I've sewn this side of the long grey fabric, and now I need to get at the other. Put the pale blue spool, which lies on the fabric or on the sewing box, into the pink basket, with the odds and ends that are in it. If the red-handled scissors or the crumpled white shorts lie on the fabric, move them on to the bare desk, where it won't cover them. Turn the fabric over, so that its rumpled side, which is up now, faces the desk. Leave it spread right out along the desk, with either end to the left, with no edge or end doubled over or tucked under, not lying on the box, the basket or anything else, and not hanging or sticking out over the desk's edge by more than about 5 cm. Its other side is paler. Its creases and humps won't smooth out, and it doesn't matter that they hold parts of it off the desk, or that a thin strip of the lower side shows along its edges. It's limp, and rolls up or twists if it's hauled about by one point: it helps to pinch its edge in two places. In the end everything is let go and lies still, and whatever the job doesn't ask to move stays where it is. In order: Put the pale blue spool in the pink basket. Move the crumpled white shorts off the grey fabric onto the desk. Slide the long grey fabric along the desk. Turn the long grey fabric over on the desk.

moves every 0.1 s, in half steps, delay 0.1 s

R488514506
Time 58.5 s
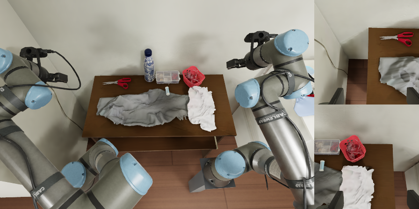C560 R589657387496586551600501505087 L385662373498588547600499505087

R477526511497498500500
R445560524493498500494
R425584534490496497494
R404606543488496496490
R404608546487496498495
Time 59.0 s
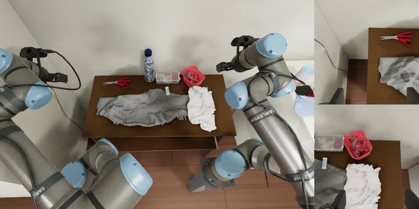C560 R579668392496588547600501507081 L385662373498588547600499505087

R401610546487496498491
R402610545487496498495
R401610544488496499491
R401610544488496499495
R400612545487496498491
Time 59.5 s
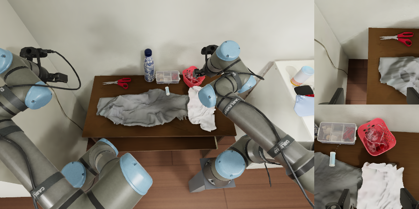C560 R557693402496592538600500510070 L385662373498588547600499505087

R400612545487494498495
R401612546487496498490
R400608545488496499495
R400608545487496498490
R401608544488494499495
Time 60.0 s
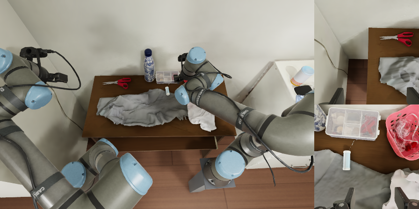C560 R534718412497596528599500513058 L385662373498588547600499505087

R413594540488496499492
R425582534491496498500
R448554524494498498500
R464538516
R484514508
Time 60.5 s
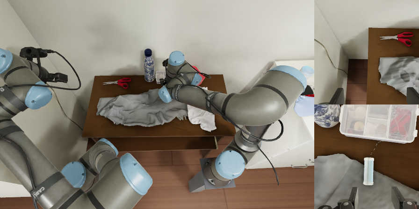C560 R518737420497598521599499516050 L385662373498588547600499505087

R492506504
hold
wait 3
R498518506499502502500
R497536510
R496568519499506502500
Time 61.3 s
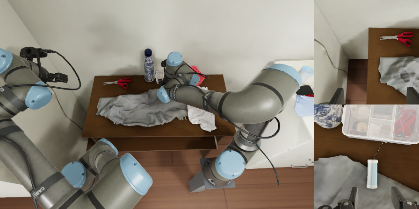C560 R516740421497598521599500516050 L385662373498588547600499505087

R498588523500506500500
R499586522498506499500
R500572517
R500546510
R500534507
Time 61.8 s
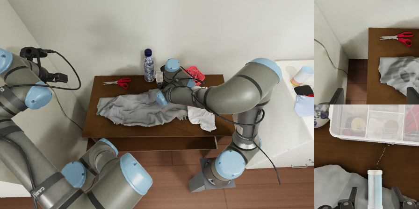C560 R515756425498598520599500512050 L385662373498588547600499505087

R502516504500502500460
R502510501500502500460
R503502500500502500460
R503502500500500500465
R503502500500500500477
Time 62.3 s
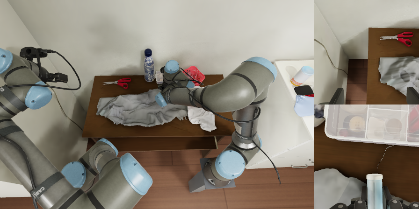C560 R515759426498598520599500512023 L385662373498588547600499505087

R503502500500500500477
R501502498500500500477
hold
hold
hold
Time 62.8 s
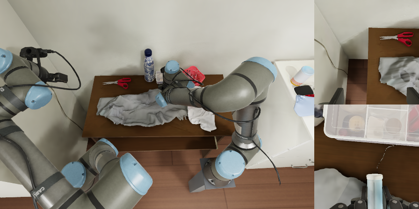C560 R515759426498598521599500512023 L385662373498588547600499505087

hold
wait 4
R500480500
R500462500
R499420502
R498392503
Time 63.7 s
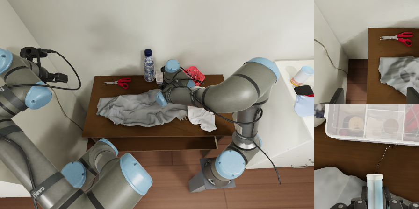C560 R515755425498598520599500512022 L385662373498588547600499505087

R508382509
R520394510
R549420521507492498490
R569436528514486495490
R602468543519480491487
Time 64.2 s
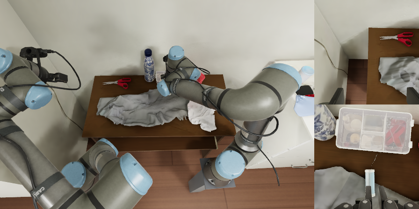C560 R521734427498598522599499514008 L385662373498588547600499505087

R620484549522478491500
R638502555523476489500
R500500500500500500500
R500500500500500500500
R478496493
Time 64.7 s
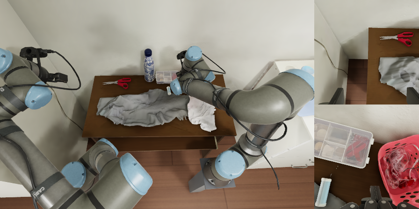C560 R538732434500595532597492525000 L385662373498588547600499505087

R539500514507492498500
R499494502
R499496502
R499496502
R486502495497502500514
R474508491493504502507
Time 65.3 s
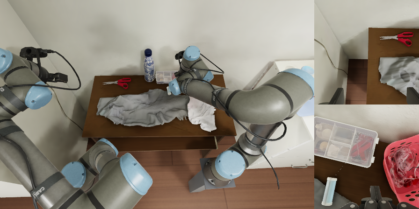C560 R539732435500595532596491526000 L385662373498588547600499505087

R442524475483508503527
R420538463476510505516
R406544456472510504536
R412542460475510504524
R437530471482506504523
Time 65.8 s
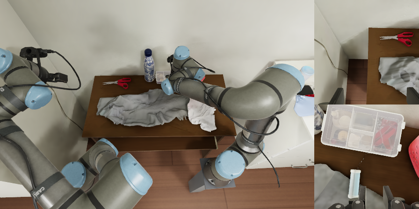C560 R525739428499598518598497521032 L385662373498588547600499505087

R457522481489506502513
R483510493494502501506
R490504497
hold
hold
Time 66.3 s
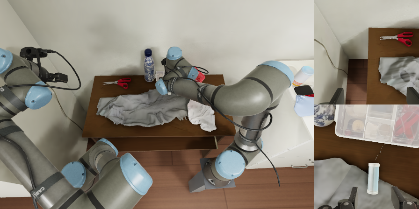C560 R518742424498599511598500518050 L385662373498588547600499505087

hold
R499516504500502500500
R501534506500504500500
R501562508500510500500
R501580508500514500500
R501576508500510500500
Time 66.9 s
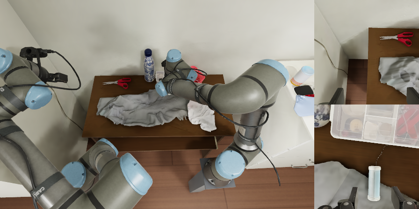C560 R517749425498599511599500514050 L385662373498588547600499505087

R501560506
R502538504
R500530503
R502516501498500499460
R503508500498500499460
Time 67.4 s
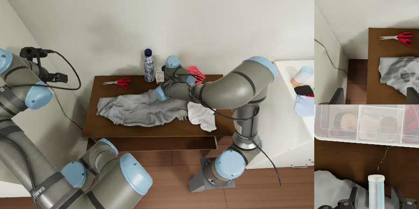C560 R517760427499599511599500511050 L385662373498588547600499505087

R503500500500500500460
R503502500500500500465
R503502500500500500477
R503500500500500500477
R502500501500500500477
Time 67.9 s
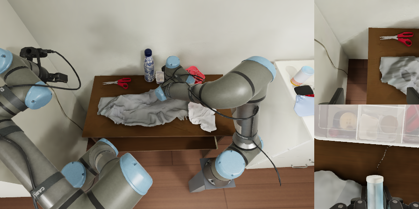C560 R517760427499599511599500511023 L385662373498588547600499505087

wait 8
R500482500
R500464500
R498422499
R497396500
R506384505
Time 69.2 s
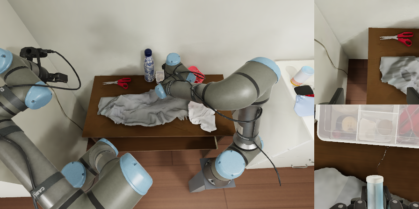C560 R518752426499599510599500511023 L385662373498588547600499505087

R517392507
R541414518508494499490
R558432525514490498490
R592462538524480495490
R611480545528476493490
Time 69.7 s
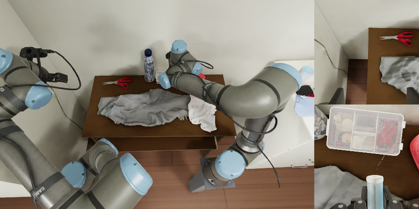C560 R526733430500599516599498516023 L385662373498588547600499505087

R631498552532472491490
R636504555532474491490
R623506549529476491490
R607506544525480493490
R570502529518486496490
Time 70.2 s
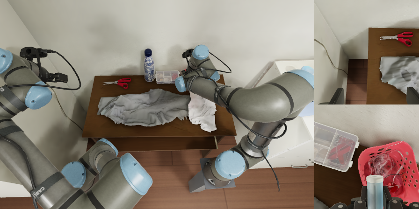C560 R554732441500593538593486533023 L385662373498588547600499505087

R549504518511490498490
R518502506504496498490
R509502502
hold
hold
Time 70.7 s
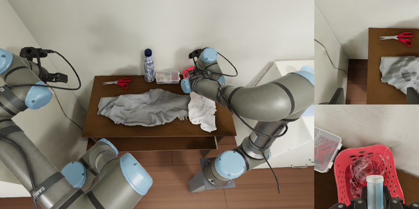C560 R562733445500590544591482537023 L385662373498588547600499505087

hold
R498514506
R498528509
R498554516
R501566518
R501566518
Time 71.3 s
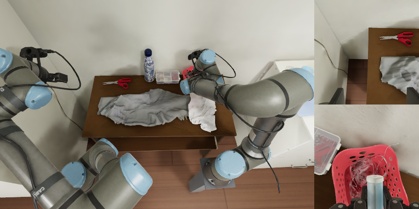C560 R562739447500590544591482537023 L385662373498588547600499505087

R502552514
R500536507
R502528504
R502514501
R502506501
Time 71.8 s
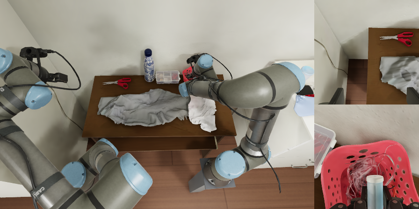C560 R562749449500590544591482537023 L385662373498588547600499505087

hold
hold
R500500500500500500514
R500500500500500500511
R500500500500500500511
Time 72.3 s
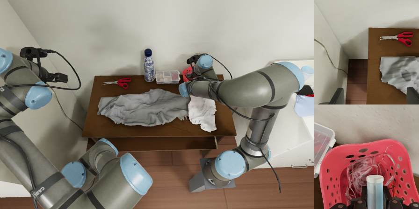C560 R562749449500590544591482537025 L385662373498588547600499505087

R500500500500500500507
hold
hold
hold
hold
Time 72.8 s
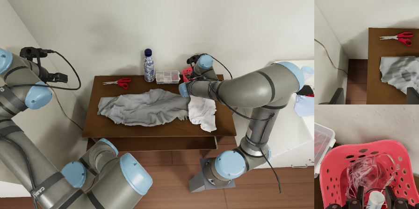C560 R562749449500590544591482537034 L385662373498588547600499505087

hold
hold
hold
hold
hold
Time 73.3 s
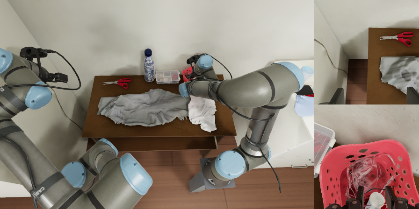C560 R562749449500590544591482537034 L385662373498588547600499505087

hold
hold
R499482494
R501464488
R499428477
R500408470
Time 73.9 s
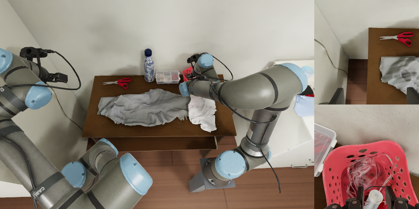C560 R562745448500590544591482537034 L385662373498588547600499505087

R498408442495506504500
R499424420488510503500
R510454386478520506500
R520476368474524505500
R552506365470530507516
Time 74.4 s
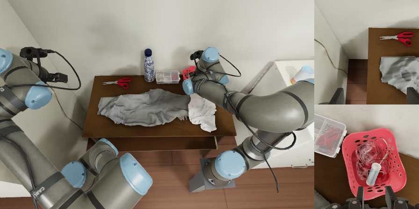C560 R563729431501594535594487531034 L385662373498588547600499505087

R574520373468530506516
R597532382468530506529
R598534384468530506517
R589532399474526505522
R577528413476522505511
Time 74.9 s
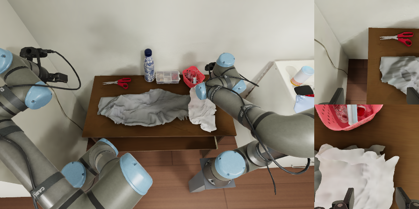C560 R581734403502599510599497510062 L385662373498588547600499505087

R553520442485514504513
R536514462489510502505
R515506483496504502500
R506502492
hold
